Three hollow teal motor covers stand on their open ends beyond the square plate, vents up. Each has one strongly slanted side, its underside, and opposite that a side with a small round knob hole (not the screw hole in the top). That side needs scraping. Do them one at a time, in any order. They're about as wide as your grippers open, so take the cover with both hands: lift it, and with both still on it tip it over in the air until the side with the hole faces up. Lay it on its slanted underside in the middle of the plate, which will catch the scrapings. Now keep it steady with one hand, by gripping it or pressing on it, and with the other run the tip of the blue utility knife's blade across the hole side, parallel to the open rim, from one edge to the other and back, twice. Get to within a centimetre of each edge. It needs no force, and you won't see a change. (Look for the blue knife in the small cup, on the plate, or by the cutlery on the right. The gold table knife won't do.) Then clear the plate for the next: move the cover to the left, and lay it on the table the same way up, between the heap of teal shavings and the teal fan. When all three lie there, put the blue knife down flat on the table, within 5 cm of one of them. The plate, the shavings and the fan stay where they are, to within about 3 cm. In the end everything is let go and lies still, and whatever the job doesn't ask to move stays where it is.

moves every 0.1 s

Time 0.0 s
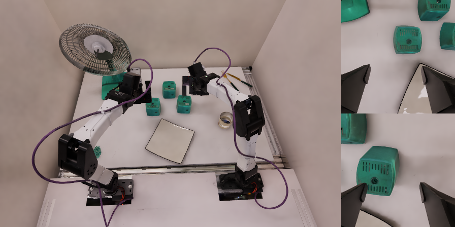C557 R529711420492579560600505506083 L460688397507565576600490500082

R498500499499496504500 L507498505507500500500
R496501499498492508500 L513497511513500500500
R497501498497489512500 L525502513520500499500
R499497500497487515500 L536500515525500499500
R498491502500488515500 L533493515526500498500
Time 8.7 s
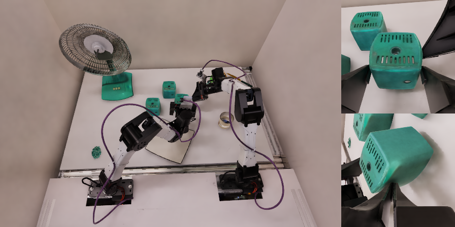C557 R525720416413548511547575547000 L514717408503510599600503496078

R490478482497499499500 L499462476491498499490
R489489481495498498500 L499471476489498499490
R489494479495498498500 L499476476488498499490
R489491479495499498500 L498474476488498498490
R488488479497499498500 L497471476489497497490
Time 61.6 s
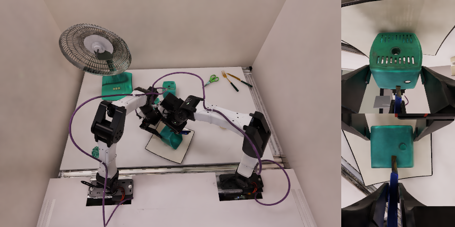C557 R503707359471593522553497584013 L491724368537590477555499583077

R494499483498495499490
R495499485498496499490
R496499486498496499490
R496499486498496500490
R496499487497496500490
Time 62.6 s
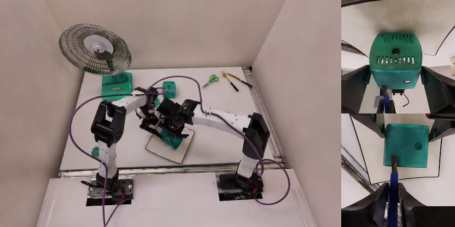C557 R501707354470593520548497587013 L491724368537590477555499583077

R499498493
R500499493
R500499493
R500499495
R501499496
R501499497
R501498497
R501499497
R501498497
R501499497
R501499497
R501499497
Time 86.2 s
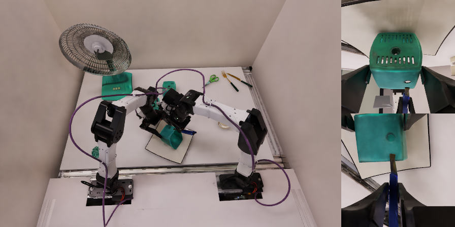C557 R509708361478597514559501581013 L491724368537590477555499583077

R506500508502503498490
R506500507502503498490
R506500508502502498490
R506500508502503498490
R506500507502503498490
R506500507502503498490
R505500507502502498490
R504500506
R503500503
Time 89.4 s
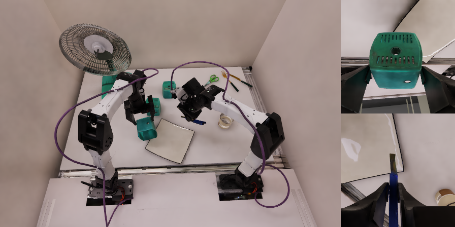C557 R519703375464589526557499582013 L464702371513599500597487519077

R484522527503492507490 L448470507511528510490
R485518520502493506490 L461474504509522507490
R484516520502493506490 L462477505508522508490
R484516521503493507490 L460479507507522508490
R485515519502493506490 L467479506507518506490
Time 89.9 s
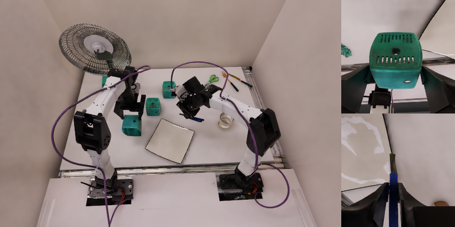C557 R518708382460588527555499583013 L449699374503600503600498493077

R486517521502494506490 L462481510507519508490
R485518521502493506490 L460485512505521509490
R485515518502493506490 L467485510505518507490
R486516520503493506490 L464488514504519508490
R485516522503493507490 L462493516502521510490
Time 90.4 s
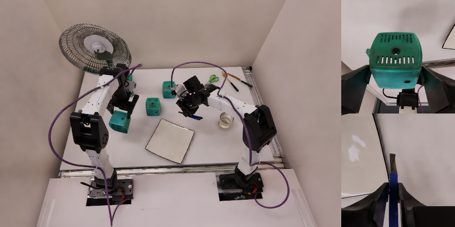C557 R517712388457586528554500584013 L437698377494600507596508474077

R485514519503494506490 L470494514502518508490
R486517521503494506490 L467498517501520509490
R485517522503493507490 L464500521501521510490
R484518526504493508490 L460503525499524511490
R484520528504493508490 L458507528498525512490
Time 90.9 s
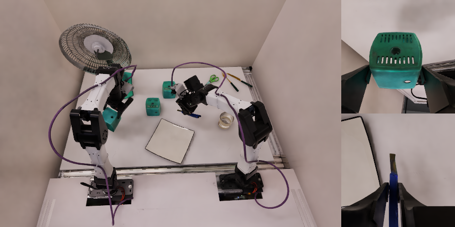C557 R516718394455585528553500585013 L424702382484599505586517452077

R483519529505493509490 L460508528497527512490
R482517529506492509490 L463507529497528512490
R481515530507492510490 L466507529496528511490
R481515530507492511490 L467509527495527511490
R480516530507491512490 L470511526493527510490
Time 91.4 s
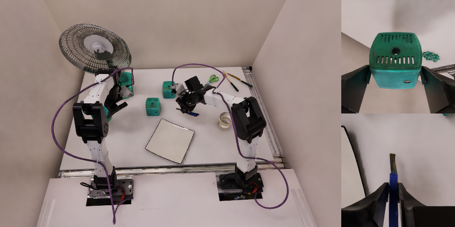C557 R515726402450582529551501586013 L412709389473596502565520427077

R480516530508491512490 L472510525492527510490
R481517527509491513490 L475510522491526509490
R481517525510490513490 L478510521490526509490
R483517517508491512490 L480509519489526508490
R486519510506491510490 L482508517489526507490
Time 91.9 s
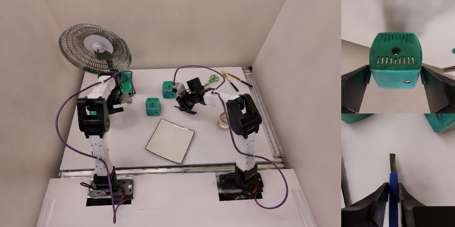C557 R513732409442575532548500588013 L405717396464593499538513409077

R488518505504492508490 L485507514488525506490
R489515503504493506490 L487506512488524505490
R489510503504494505490 L489502508491518504490
R490510503503494505490 L491503505490516503490
R490510502503494505490 L493502503490515502490
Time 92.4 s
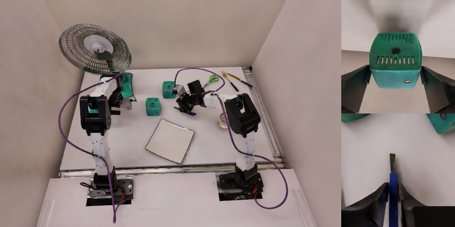C557 R513735410440573532547500588013 L402722399460591496515502401077

R490511502502494504490 L494503502491513502490
R491511501502495504490 L495503500493509502490
R491509501501495504490 L495503500496505501490
R491507501502495504490 L496504499498503501490
R491507501502495504490 L497505498
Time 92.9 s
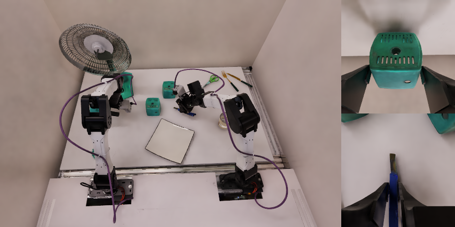C557 R512736410439573532547500588013 L401724400458591494507497400077

R491507501502495504490 L497504497
R493507500501495503490 L497501498
R495504500501496502490 L497499498
R497500500501498502490 L497499498
R498497501 L497499497
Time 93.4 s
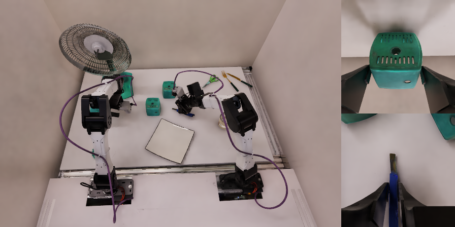C557 R510739410436571530543501590013 L401725400458590495506497400077

R499498501 L498498497
R500498501 L498498497
R501498500 L498499497
L498499497
L498499497
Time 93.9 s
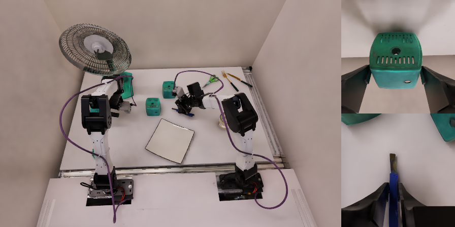C557 R510738410435570530542500591013 L401725400458590495505496400077

L499499497
L500499498
L500498498
L501498499
hold
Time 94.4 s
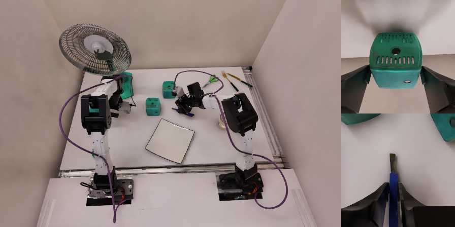C557 R510738410435570530542500591013 L401725399458590493505495400077

hold
hold
hold
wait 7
R501499501500500499528 L500499501501500500514
R501499501500500499528 L500499501501500500505
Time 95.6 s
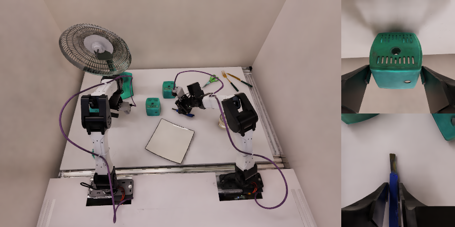C557 R510739410435570530542501591026 L401725399458590493505495400079

R500498501500500500525 L500499501501500500505
R500498502
R500498502
R500498502
R499498502
R499496501 L506487500500500499500
R499494501 L512474499
R499491501 L520467501505499492500
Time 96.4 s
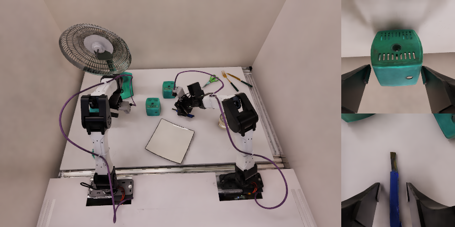C557 R511739409436571529543501590040 L401723399458590493506494400081

R499489502 L525463503512499486500
R498487502 L531466501516498480500
R498486502 L534468500518497478500
R497483504 L539478499517495476500
R496479505502499502500 L542489500516494475500
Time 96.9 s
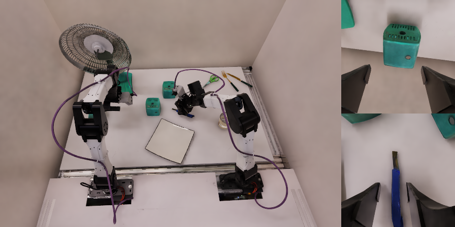C557 R511735409436571529543502590040 L409709399476597510510513401081

R494478506502499505500 L546498501515492475500
R494479505502498508500 L549500504516492475500
R492481504502497510500 L552500505517490474500
R490483503502497512500 L553499507518489474500
R488484503502496513500 L553500508519488474500
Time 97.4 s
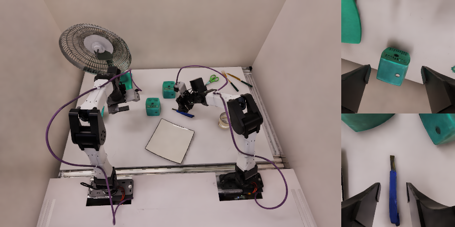C557 R511729411432567531542502591040 L424709397499597525525524406081

R486486502502496513500 L553501509519488474500
R486490501501496513500 L553503509519487474500
R487494499500496513500 L553503511520486474500
R486496498500496513500 L552503512520485474500
R486499498500496513500 L551502513521485474500
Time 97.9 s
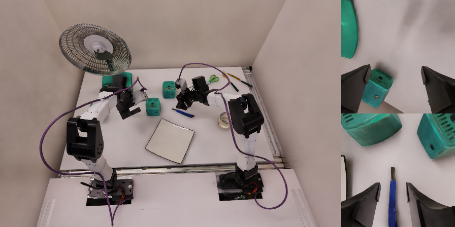C557 R508725413424557531540503592040 L439713395515589542546531417081

R485500499500496513493 L549501513521484474500
R485502499500496513493 L547499513522484474500
R485505499499496513486 L545497514522483474500
R485509499498496512490 L542495514523483475500
R485513499497496512484 L538493515523481476500
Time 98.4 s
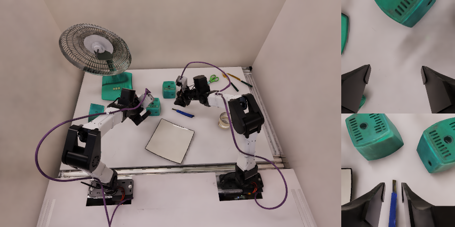C557 R504720415416545532537504593024 L454719392525576560567531432081

R485518498497496511490 L535492514524481476500
R486523497496496511486 L531490514524480476500
R486524497496496510492 L528487514525479476500
R486523497496495511492 L525484514526479477500
R485521498497495511500 L523481514526478477500
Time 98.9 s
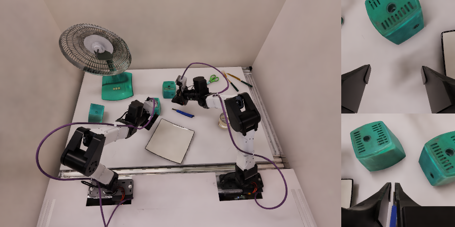C557 R499720417411534530535508593003 L464723391524558577584528453081

R486521497497495511495 L520480513526478477500
R486521496497496511500 L517482512525478476500
R486521495497496510500 L513487510524477477500
R487521495497495510500 L510489507524477478500
R487521494497495510500 L507486506524477478500
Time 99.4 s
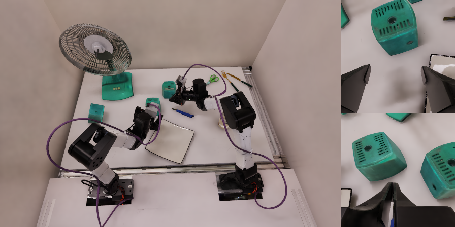C557 R496721418407523529532510594000 L470724391514536592595520477081

R487522493497495510500 L505483505525477477500
R486522493497495509500 L504485504524479478500
R486521493497495509500 L505489502522480480500
R487521493497496508500 L503492509516486485500
R488520493498496508500 L500492515512490488500
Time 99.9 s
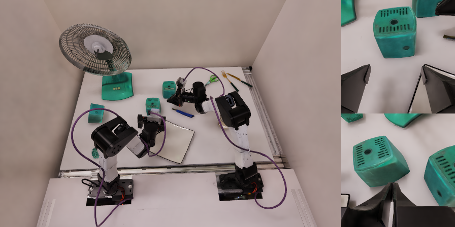C557 R493724419405515527529514595000 L473726391501519598599510497081

R488518493498496507500 L499490521509494491500
R489516492499496505500 L500488520508496492500
R489516492498496504500 L501492519506497493500
R489515492499496504500 L502494515505499495500
R488517491498496503500 L504496516504499495500
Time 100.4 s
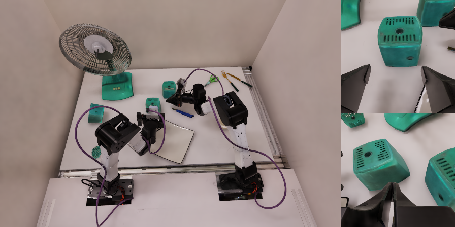C557 R492724419404509527528515595000 L471725396497515599600506503081

R488518491498496503500 L504497515504499495500
R487518491498496503500 L505497515504500496500
R487517492499495503500 L505499515504501496500
R488516492499496503500 L504498512504501496500
R489515493499496502500 L505497510504501496500
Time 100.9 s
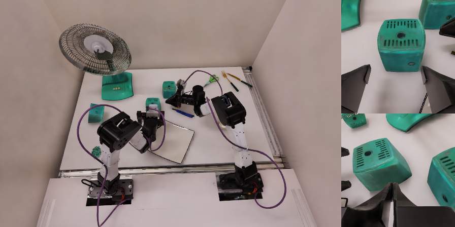C557 R491726419404507526527516595000 L471726399495515599600506504081

R490513493499496502500 L505494507504501496500
R490513493499496501500 L506494507504501496500
R490514493498496501500 L506494507504501496500
R492514493498497500500 L505494507504501496500
R495510494 L504495506504501496500
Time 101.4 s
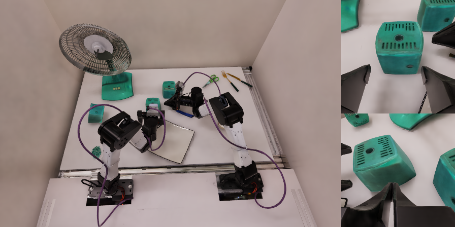C557 R489729417403507523524518595000 L472726400496513599600504503081

R499502498 L502496503503500497500
R501497501 L502497501
R501497502 L501497501
R501498502 L501499500
R501498501
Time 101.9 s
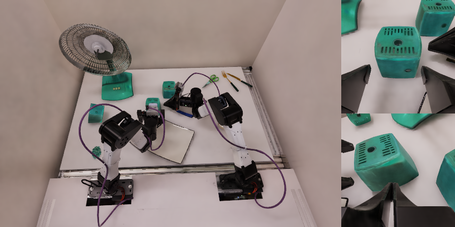C557 R488729417403506522523518596000 L472724401497511599600502503081

R501498501
R501499501 L500502499
R501499501 L500502499
R501499501
R501499501
R501499501
R501499501
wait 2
R501499501
R501499501
hold
R498500500 L501502499
R496500499 L502504498500501499500
R493501498 L502504504
R491502497 L501503508
R489502496 L501498511
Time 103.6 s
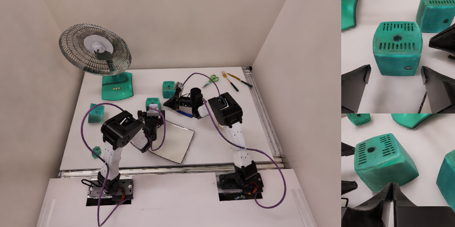C557 R488729416403506522523518596000 L473727401497512599600502503081

R489502496 L502495510
R492502497 L500496510
R494502499 L499498510
R496502500 L499500511
R496502500 L499500511
